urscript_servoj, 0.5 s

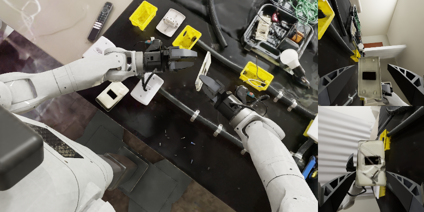R joints -24 -36 -29 -72 129 24 54, 422 -120 127, 26 95 -19, 10 -22 -97, 72. L joints 84 -71 -56 -81 -100 20 -19, 471 -49 139, 63 -77 3, -8 -3 100, 90. Camera 134 -152 826, 20 14 -97, 58 -81 0
servoj([-0.4112, -0.6251, -0.4977, -1.2556, 2.2478, 0.4109, 0.9368]) # right
rq_move(49) # right
servoj([1.4582, -1.2330, -0.9808, -1.4137, -1.7388, 0.3482, -0.3259]) # left
rq_move(0) # left

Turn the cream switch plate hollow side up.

servoj([-0.4566, -0.6180, -0.4813, -1.2618, 2.3256, 0.4259, 0.9911]) # right
rq_move(97) # right
servoj([1.4652, -1.2893, -0.9841, -1.3716, -1.7901, 0.3530, -0.3391]) # left
